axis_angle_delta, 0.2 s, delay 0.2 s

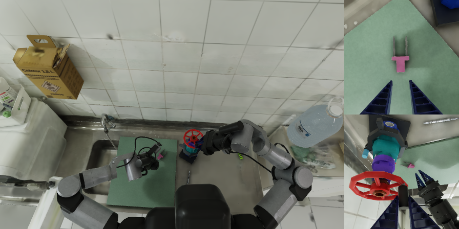R 375 -71 264, 15 47 -87, -95 32 0, 17. L 367 158 58, 37 -33 -87, -67 -74 0, 30. Camera 58 50 1170, 48 0 -88, -2 -100 -1

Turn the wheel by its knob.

right position: 0.5 -1.4 0.0; rotation: -0.52 0.66 0.54 0.1; gripper: 1.1
left gripper: 3.0
